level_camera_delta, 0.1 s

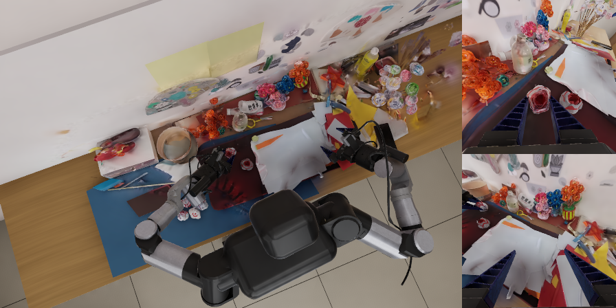R 422 1318 296, -59 59 55, 67 -3 75, 103. L -3 1433 254, 58 47 66, 80 -16 -58, 42. Camera 1488, 0 99 17, 100 0 0

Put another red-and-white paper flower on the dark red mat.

L499524499500500500498
